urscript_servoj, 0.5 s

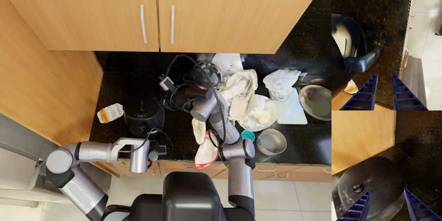R joints -87 -28 20 -83 -65 78 -87, 535 91 336, 49 72 -50, 83 -56 0, 60. L joints -105 75 -75 -139 89 84 85, 312 162 141, 31 2 -95, -95 -5 -31, 27. Camera 57 36 1122, 44 2 -90, 3 -100 -1
servoj([-1.5182, -0.4908, 0.3433, -1.4451, -1.1290, 1.3645, -1.5270]) # right
rq_move(108) # right
servoj([-1.8409, 1.3145, -1.3128, -2.4200, 1.5562, 1.4661, 1.4796]) # left
rq_move(188) # left

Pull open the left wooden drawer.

servoj([-1.5313, -0.4991, 0.3319, -1.4440, -1.1384, 1.3726, -1.5259]) # right
rq_move(106) # right
